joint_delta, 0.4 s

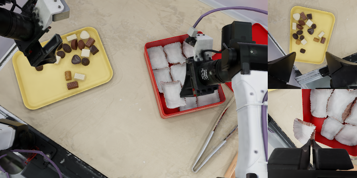R joints 27 136 134 -81 -29 -17, 367 -32 118, -15 48 -86, 68 -58 -44, 2. L joints 17 74 71 -64 20 40, 264 348 179, 43 -23 -88, -45 -89 1, 87. Camera 153 -2 751, 22 14 -96, 53 -85 0

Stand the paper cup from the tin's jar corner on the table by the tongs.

R577418360595506581499
